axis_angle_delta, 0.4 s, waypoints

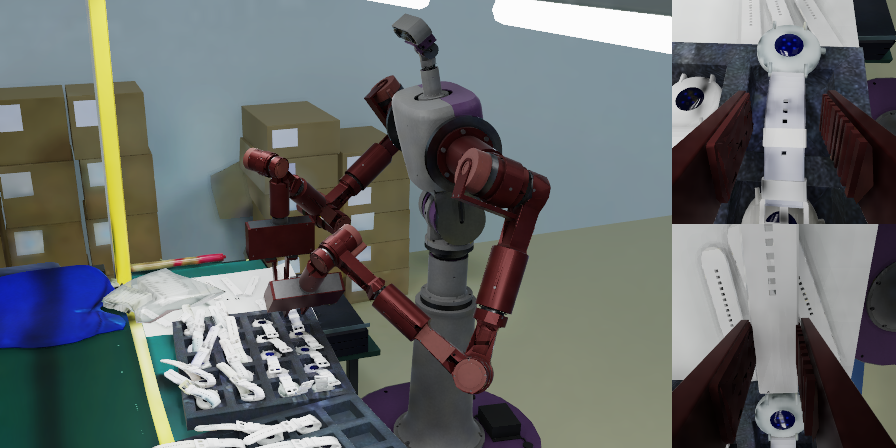R 431 -6 75, 0 -8 -100, -100 -9 1, 19. L 418 130 57, 10 -71 -70, -99 -13 0, 34. Base. Camera 641 1736 861, -18 -92 -34, -98 20 0

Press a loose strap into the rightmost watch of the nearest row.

right position: -0.6 1.1 -0.6; rotation: -0.74 0.19 -0.65 0.6; gripper: 0.0
left position: 0.2 -1.6 1.0; rotation: -0.15 0.14 -0.98 0.5; gripper: 2.4
base: 0.0 0.0 0.0
